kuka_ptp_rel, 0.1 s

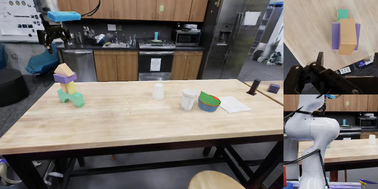R joints -2 2 2 -97 0 102 -75, 587 0 297, 3 0 -100, -96 27 -2, 88. Camera -56 -470 470, 86 8 -51, 11 -99 3

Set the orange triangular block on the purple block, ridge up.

PTP_REL {A1 0.02, A2 0.10, A3 0.01, A4 0.10, A5 -0.10, A6 -0.05, A7 0.00}
